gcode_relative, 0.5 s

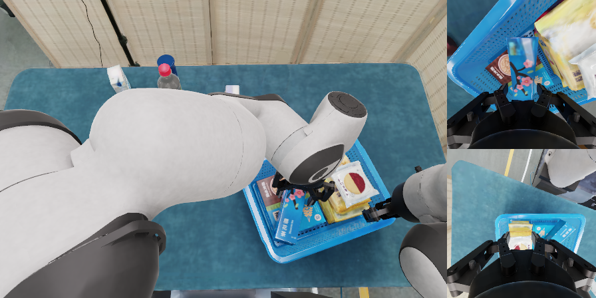R 262 -351 202, 6 2 -100, -34 94 0, 51. L 310 -188 107, -26 8 -96, -26 -97 -1, 68. Camera 130 -14 851, 38 1 -92, 2 -100 0

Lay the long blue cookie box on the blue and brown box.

T2 G91 G1 X0.0 Y-0.3 Z70.6 A0.2 B-0.1 C-0.1 S67.5
